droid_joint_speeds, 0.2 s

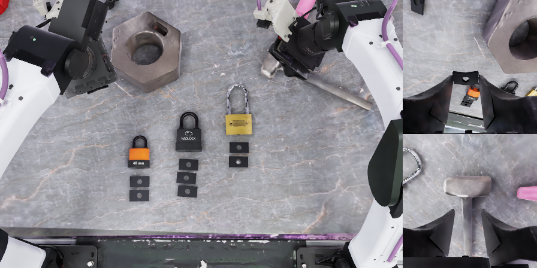R joints 8 124 96 -52 -22 -52, 427 -199 49, 11 40 -91, 89 -44 -8, 48. L joints -19 104 87 -58 -14 -39, 357 202 126, 29 15 -94, 37 -93 -4, 43. Camera 142 -6 851, 15 0 -99, 1 -100 0

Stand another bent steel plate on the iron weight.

[-0.01, -0.01, -0.07, 0.04, -0.01, -0.04, 0.53, -0.19, 0.37, 0.56, -0.12, 0.09, 0.28, 0.64]
